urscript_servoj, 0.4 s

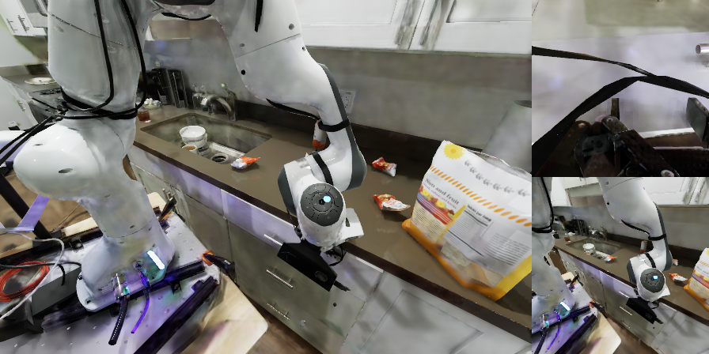R joints -32 27 -9 -136 84 151 -128, 386 -296 -55, 43 18 -88, -19 98 10, 65. Camera -8 -485 481, 56 60 -57, 73 -68 0
servoj([-0.5553, 0.4638, -0.1625, -2.3814, 1.4714, 2.6303, -2.2341])
rq_move(68)

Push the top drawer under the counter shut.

servoj([-0.5487, 0.5061, -0.1468, -2.3351, 1.4740, 2.6417, -2.2190])
rq_move(67)
